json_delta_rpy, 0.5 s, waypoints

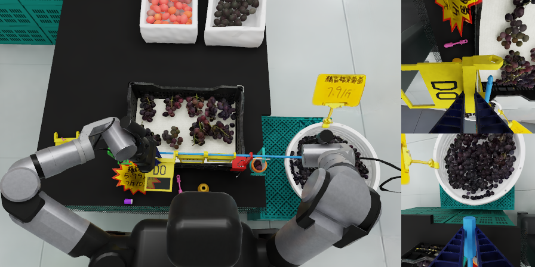R 322 -440 317, 20 -32 -93, -98 2 -21, 17. L 308 131 312, -2 -27 -96, 100 -4 -1, 16. Camera 79 -8 1394, 29 -1 -96, 1 -100 2

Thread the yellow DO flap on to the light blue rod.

{"right": {"position": {"x": -0.1, "y": -0.1, "z": 0.0}, "grip": 0.00}, "left": {"position": {"x": -0.5, "y": -27.0, "z": 1.1}, "rotation": {"roll": -0.1, "pitch": -0.2, "yaw": -0.2}, "grip": 0.00}}
